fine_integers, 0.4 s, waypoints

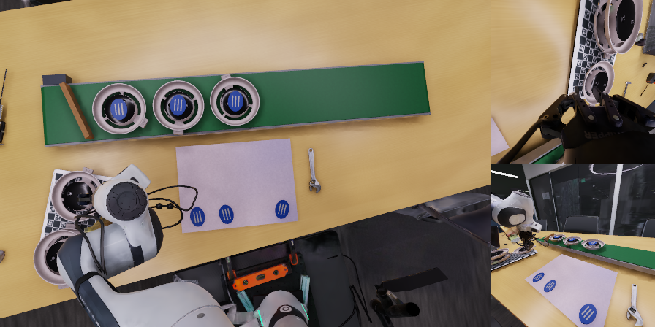R 433 496 76, -1 46 -89, 6 88 46, 40. Camera 459 171 893, 5 -10 -99, -8 -99 9
43314,49605,7599,-954,-30285,-7455,4028

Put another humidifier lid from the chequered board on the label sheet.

43819,50944,4763,-1006,-30702,-7414,4045
